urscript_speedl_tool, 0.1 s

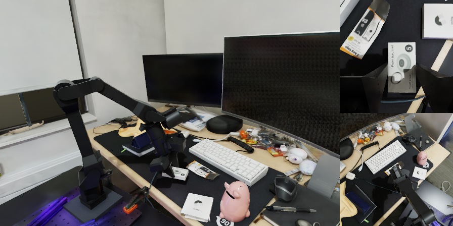R -5 454 649, 38 92 -11, -32 2 -95, 46. Camera 508, -2 33 94, 100 5 0

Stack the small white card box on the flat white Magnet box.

speedl(in_tool([0.195, 0.169, 0.069, -0.01, -0.01, 0.05]), a=5)
rq_move(131)
